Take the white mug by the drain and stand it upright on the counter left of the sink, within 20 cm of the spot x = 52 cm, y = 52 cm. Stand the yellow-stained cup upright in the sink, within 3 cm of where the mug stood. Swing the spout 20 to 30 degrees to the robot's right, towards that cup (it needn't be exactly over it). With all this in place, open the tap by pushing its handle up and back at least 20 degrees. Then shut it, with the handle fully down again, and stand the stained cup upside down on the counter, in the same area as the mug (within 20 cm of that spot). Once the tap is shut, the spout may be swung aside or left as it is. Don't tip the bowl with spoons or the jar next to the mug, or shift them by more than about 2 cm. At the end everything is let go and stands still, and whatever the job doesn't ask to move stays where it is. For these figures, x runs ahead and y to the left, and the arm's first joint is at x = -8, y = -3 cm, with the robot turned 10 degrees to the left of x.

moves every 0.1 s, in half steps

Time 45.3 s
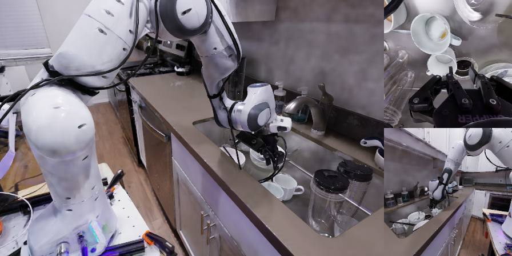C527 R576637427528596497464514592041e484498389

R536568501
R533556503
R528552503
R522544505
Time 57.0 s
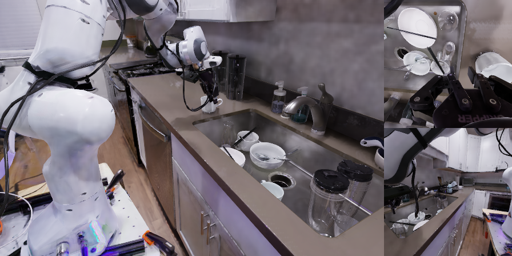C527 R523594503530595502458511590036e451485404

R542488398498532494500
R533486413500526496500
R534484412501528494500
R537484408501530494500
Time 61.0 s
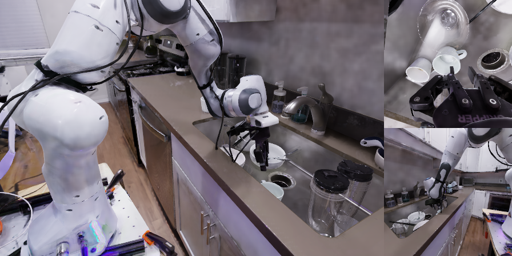C527 R565631418518594471548517586036e472493399

R521502489500508496500
R519498493500508496500
R517494497501506497500
R516492499501506497500
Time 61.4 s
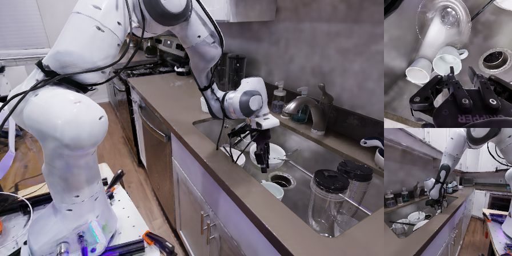C527 R565632417518594471549517585036e472494399

R516490499501506497500
R515490498501506497500
R512492497
R505496497
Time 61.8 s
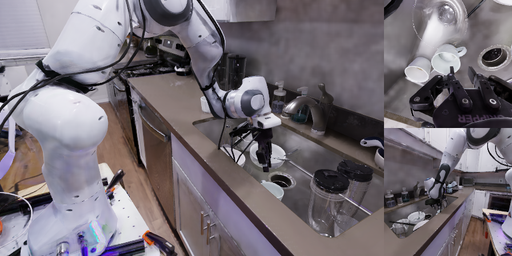C527 R567631418519594471551515585036e473494399

hold
hold
hold
hold
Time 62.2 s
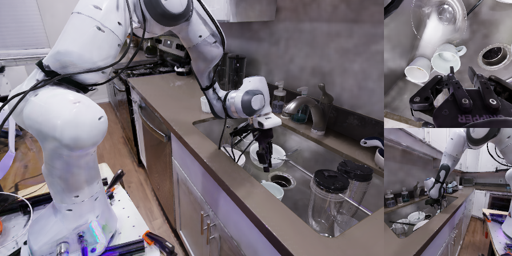C527 R568631417519594471552515584036e473494399

hold
hold
hold
hold
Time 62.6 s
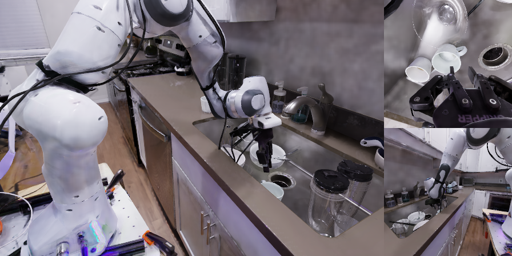C527 R567631417518594471552516584036e473494399

R510526496
R522554493501498497500
R527568490
R533578489
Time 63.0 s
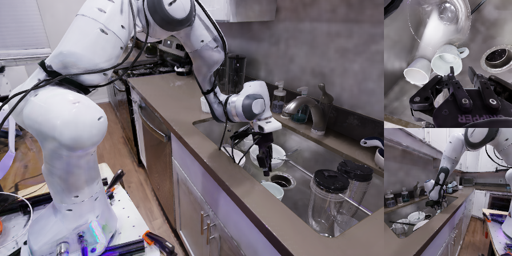C527 R568636416518593469552518584036e475498400

R535574492505500497500
R533564496507500496500
R527542502507500496500
R521534503507500496500
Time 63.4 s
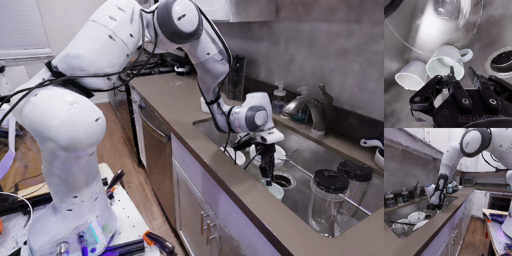C527 R571645413518593468552518584036e479504401

R518528505508500497500
R515528505508500497500
R515528502508500497500
R515528502508500497500
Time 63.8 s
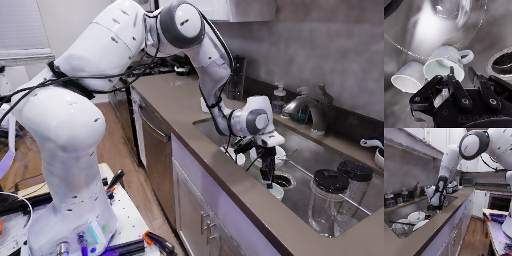C527 R572648413518593468552518584036e480507402

R514522503508500497500
R514522503508500497500
R514522503508498497500
R512518504508498497500
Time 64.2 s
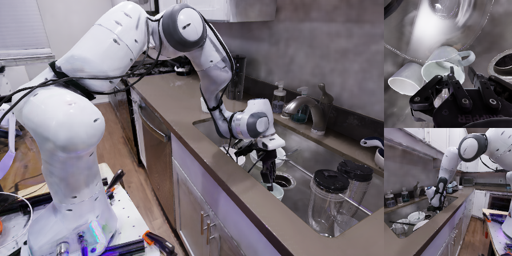C527 R572650412518593468552518584036e481509402

R510514505508498497500
R510510505508500497500
R509508506508500497500
R508506505506498498500
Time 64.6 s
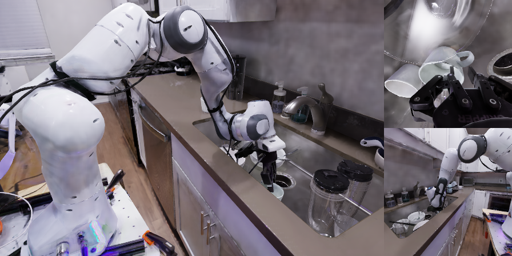C527 R573652413519594470553516584036e482510402

R506504501
hold
hold
hold
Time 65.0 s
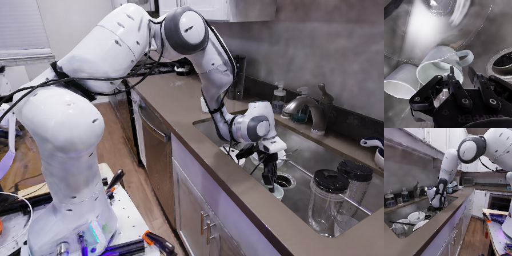C527 R574652413520594472552515584036e482510401

hold
R498498501500500500464
R498498501500500500464
R498498501500500500468
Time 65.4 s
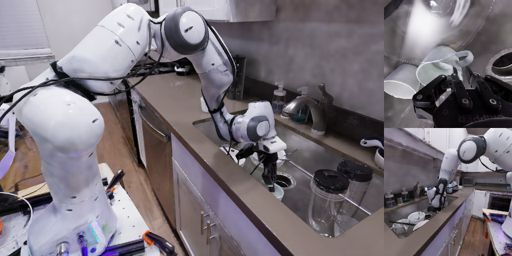C527 R574652413520594472551515585019e482510401

R498498501500500500477
R499498498500500500486
R497498499500500500493
R497498499500502500494
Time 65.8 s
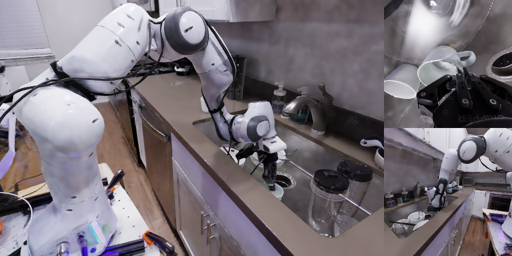C527 R574652413520594472551514585007e482510401

R497498499500502500494
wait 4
R501480502500498500494
R505460504500496500494
R513450513500480500494
R517446520498464501494
R519456523497452499494
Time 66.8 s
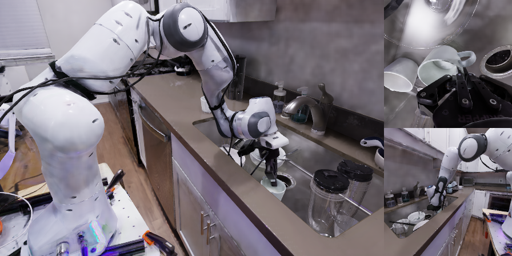C527 R576648416522594474544514589007e482508400

R521468525497446499494
R522484524498444501494
R527492523498442501494
R534498524500442500494
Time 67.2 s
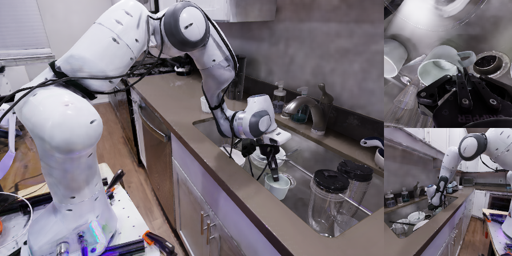C527 R579647421528594481519514597007e483507398

R542502525500444500494
R536502520500458500494
R534510516499468498494
R530518514499474498494
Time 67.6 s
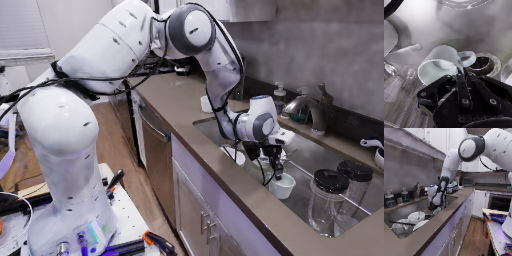C527 R582647423530594487500514599007e487508395

R527524513498478497494
R525526513498480497494
R525526510498484497494
R523524507498488497494
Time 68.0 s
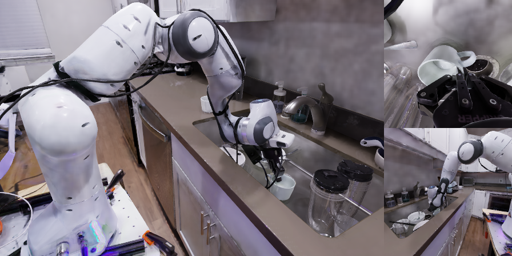C527 R583650424531594489493514599007e488511395

R522522505500490496494
R522520505500490496494
R519514504501492497494
R518508503499492498494
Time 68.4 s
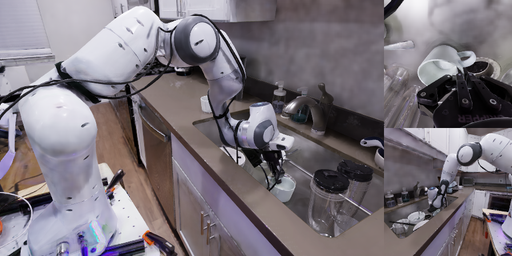C527 R584653425531594490492514599007e489513395

R518504503499494498494
R517504501499494498494
R515504502498494497494
R514504500498494497494
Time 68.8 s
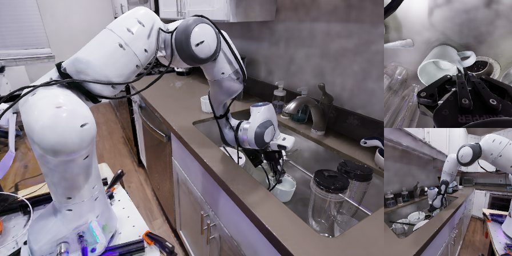C527 R585653425532594490490514599007e490514394

R513504501
R510504501
R507502500
hold
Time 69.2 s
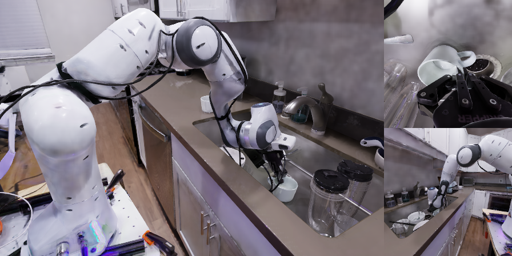C527 R586653425533594490489514598007e490515394

hold
hold
R497502499
R497502499
R497502499500500500530
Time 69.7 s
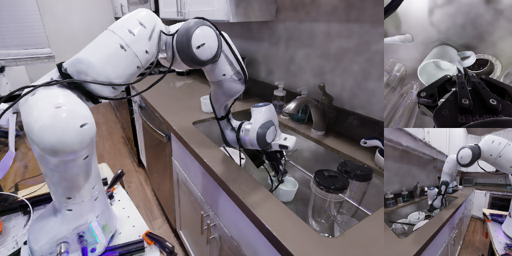C527 R586653425533594490489514598008e490515394

R497502499500500500530
R497502499500500500527
R497500499500500500519
R497498499500502500510
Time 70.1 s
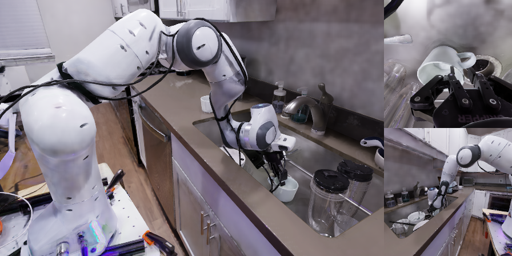C527 R586654425533594490488514598036e490515394

hold
hold
hold
hold
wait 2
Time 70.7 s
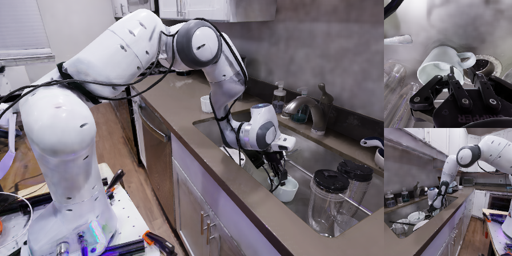C527 R586654425533594490489514598036e490515394

hold
hold
R483452503
R469406508
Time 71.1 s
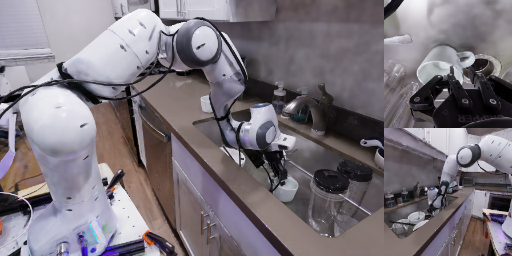C527 R586652426534594491489514598036e489513394

R452368514502492499500
R433344514504486500500
R416340513506476498500
R406342512510468496500
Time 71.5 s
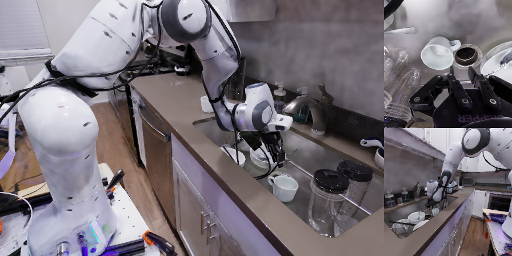C527 R582632431537593496484511598036e482498392

R401348515514462496500
R399354517516458495500
R411352523515460493500
R427348527514464491500
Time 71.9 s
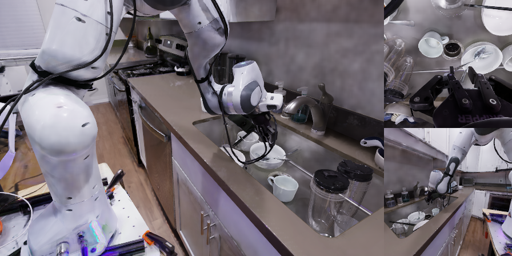C527 R571611437540591510467504594036e472482383

R453346534511470488506
R473346543510476486506
R501354549509484485510
R521362555508490486505
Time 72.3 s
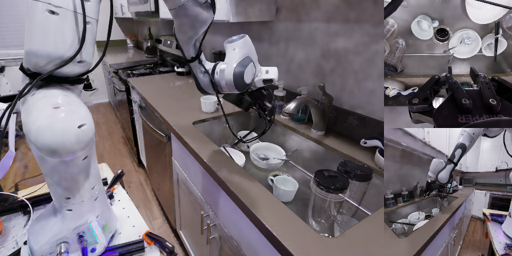C527 R568588446546586521458500591046e464472375

R541398550504494491506
R562426549500496493500
R574448550
R562472539
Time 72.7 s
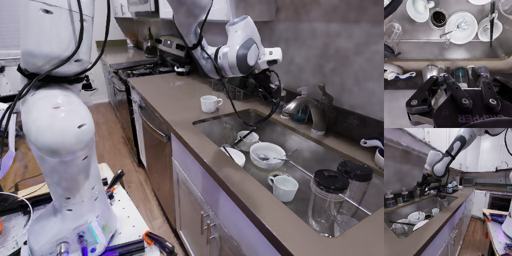C527 R575574452550583524457500590050e462471374

R576492530
R589506521
R589510517
R579512490
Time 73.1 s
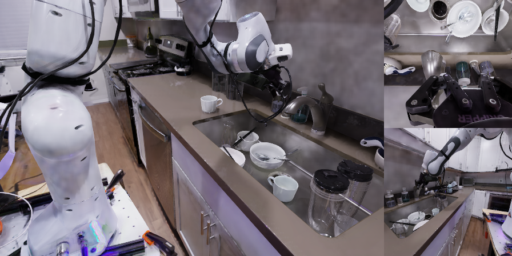C527 R583572454551583523457501590050e466474376

R562512468
R548510448
R540506437
R537504439
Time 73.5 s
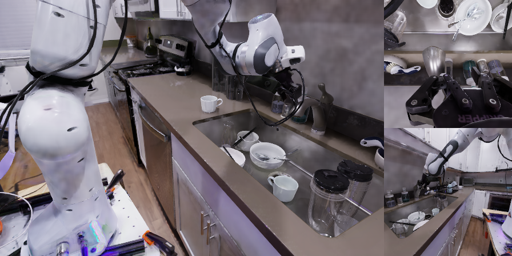C527 R590573448551583523458501591050e470476375

R532504442
R530504446
R527504450
R521504463
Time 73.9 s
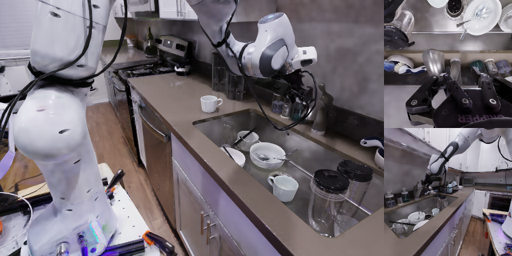C527 R596573439550583522458501591050e472476371

R517504475
R511478507502496499500
R509454532
R535426556508496483500
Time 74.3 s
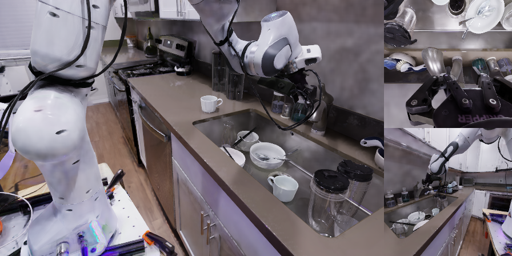C527 R598572438551583523457501590050e472476370

R561408566515496471500
R584402565520498461500
R600410560522500456500
R582446543515500467500
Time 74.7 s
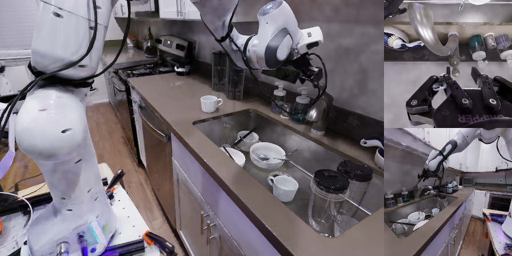C527 R607555448565569531456500590050e473477373

R559478529509500480500
R538498519504500491500
R526500512501500494500
R520500506
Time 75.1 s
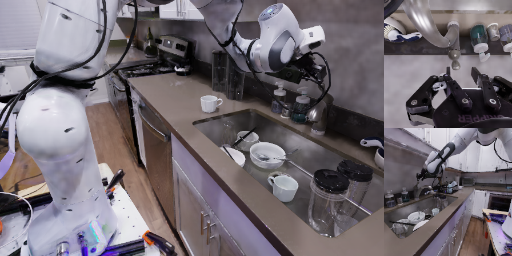C527 R610554450568565533456500590050e475479375

R518498505
R515500505
R511502502
R507502503
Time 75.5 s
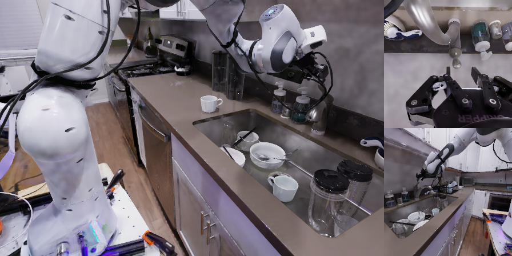C527 R612553450569564533456501590050e476481376

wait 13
R496500498
hold
hold
R512514504
R524526508
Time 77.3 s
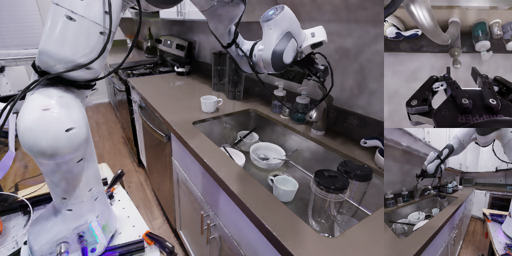C527 R613554451569564533456501590050e477481376

R531532511
R539536513
R543534515
R543530515
